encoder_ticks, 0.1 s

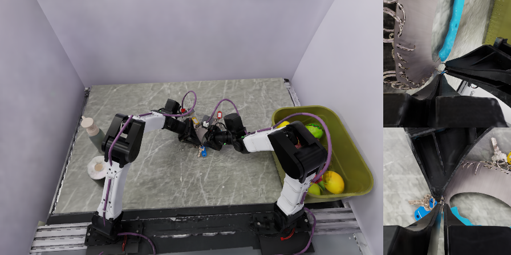R joints 24 105 46 21 -34 -24, 346 -56 40, 35 77 -53, 91 -41 0, 5. L joints -26 134 90 -20 52 -29, 357 -27 36, -11 -83 -54, -11 -53 84, 2. Camera -141 19 881, 57 -2 -82, -6 -100 -2
2323,3248,2569,2282,1660,1775,5,1757,3574,3074,1817,2644,1717,2

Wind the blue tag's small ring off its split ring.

2295,3287,2501,2481,1597,1824,2,1763,3567,3071,1821,2638,1711,0
